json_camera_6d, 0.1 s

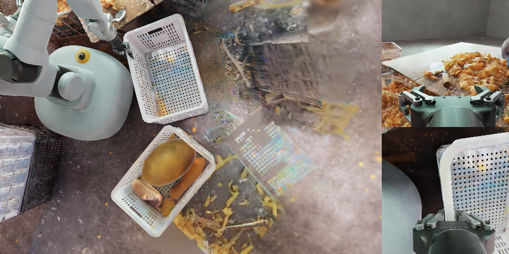R -342 -394 1247, 28 31 91, 96 -13 -26, 20. L -801 -692 1145, 42 -87 25, 91 40 -15, 102. Camera 1438, -14 -3 -99
{"right": {"position": [-0.342, -0.394, 1.247], "rotation": [-0.038, -0.940, 0.338, 0.958, -0.130, -0.255], "gripper": 0.020}, "left": {"position": [-0.801, -0.692, 1.145], "rotation": [-0.029, -0.285, -0.958, 0.906, 0.397, -0.146], "gripper": 0.102}}

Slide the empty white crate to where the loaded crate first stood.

{"right": {"position": [-0.349, -0.388, 1.247], "rotation": [-0.040, -0.938, 0.346, 0.961, -0.131, -0.244], "gripper": 0.000}, "left": {"position": [-0.801, -0.692, 1.145], "rotation": [-0.029, -0.285, -0.958, 0.906, 0.397, -0.146], "gripper": 0.102}}
